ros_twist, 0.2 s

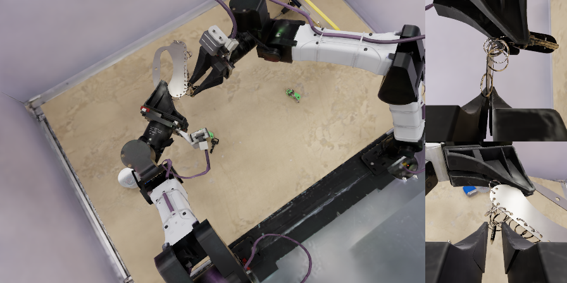R 420 134 225, -10 99 -14, 98 12 14, 18. L 449 192 242, 53 -84 5, -2 -6 -100, 2. Camera 159 252 809, 20 -14 -97, -55 -83 0

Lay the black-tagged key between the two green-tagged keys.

right_twist: {linear: {x: -0.005, y: -0.012, z: -0.005}, angular: {x: -0.07, y: -0.03, z: -0.04}}
right_gripper: {position: 0.007}
left_twist: {linear: {x: -0.039, y: -0.004, z: 0.003}, angular: {x: 0.00, y: 0.00, z: 0.00}}
left_gripper: {position: 0.000}
